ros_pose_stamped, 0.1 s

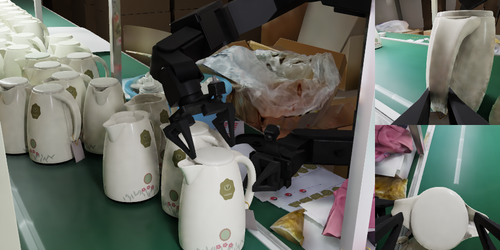R 526 160 227, -12 63 -76, 98 18 0, 99. L 431 165 121, 90 43 -8, 43 -90 0, 21. Camera 1036 1059 664, -42 -83 -35, -89 45 0
right_pose: {position: {x: 0.5263, y: 0.1602, z: 0.2270}, orientation: {x: -0.600, y: -0.723, z: -0.219, w: 0.264}}
right_gripper: {position: 0.0987}
left_pose: {position: {x: 0.4310, y: 0.1647, z: 0.1213}, orientation: {x: -0.718, y: -0.162, z: -0.660, w: 0.150}}
left_gripper: {position: 0.0211}

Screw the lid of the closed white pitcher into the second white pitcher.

right_pose: {position: {x: 0.5244, y: 0.1640, z: 0.2258}, orientation: {x: -0.600, y: -0.725, z: -0.216, w: 0.261}}
right_gripper: {position: 0.0996}
left_pose: {position: {x: 0.4311, y: 0.1644, z: 0.1213}, orientation: {x: -0.718, y: -0.162, z: -0.660, w: 0.149}}
left_gripper: {position: 0.0000}
